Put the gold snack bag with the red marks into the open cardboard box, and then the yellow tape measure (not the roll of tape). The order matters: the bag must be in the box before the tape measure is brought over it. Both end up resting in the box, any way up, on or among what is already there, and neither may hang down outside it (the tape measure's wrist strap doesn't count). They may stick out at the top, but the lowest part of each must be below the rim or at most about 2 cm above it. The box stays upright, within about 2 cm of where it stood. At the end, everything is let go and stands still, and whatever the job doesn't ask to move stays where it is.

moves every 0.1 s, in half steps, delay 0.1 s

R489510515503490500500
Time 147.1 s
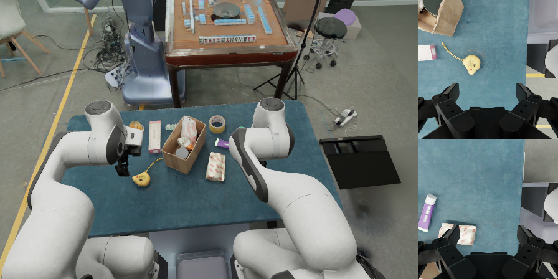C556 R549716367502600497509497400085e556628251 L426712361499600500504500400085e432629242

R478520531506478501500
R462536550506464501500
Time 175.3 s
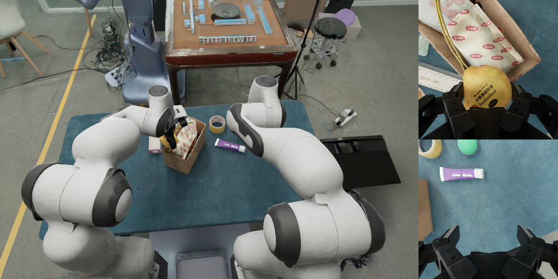C556 R546718395500600500594500465085e557621281 L460737404500600502542502409066e434623298

L540488520494512502490
L535486517496512501490
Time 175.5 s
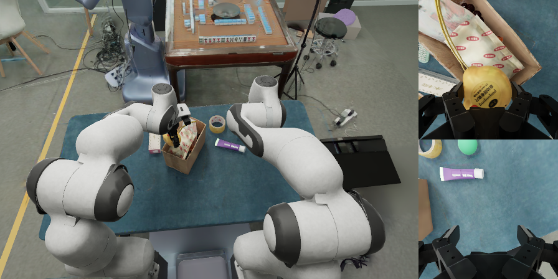C556 R546718395500600500594500465085e557621281 L463737407501600502540502408066e435624301

L530486510496510501490
L525484507496508501490
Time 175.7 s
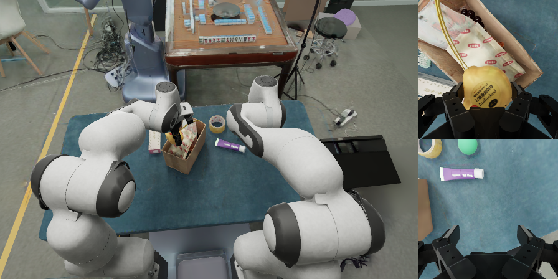C556 R546718395500600500594500465085e557621281 L465737409501600502538502407066e435625303

L521484505496508501490
L520482503496508501490
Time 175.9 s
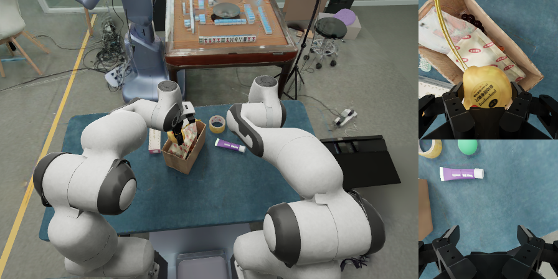C556 R546718395500600500594500465085e557621281 L467737410501600502537501407066e435625305

L521484502496508501490
L520484500496508501490
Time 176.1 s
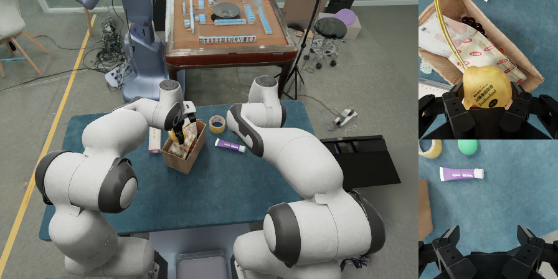C556 R546718395500600500594500465085e557621281 L468737411501600502536501407066e435626306

L515484497496506501490
L511484495496506501490
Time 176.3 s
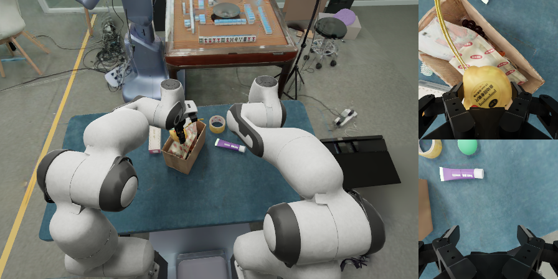C556 R546718395500600500594500465085e557621281 L469737412501600502535501406066e435626307

L506482491497504502490
L505482489
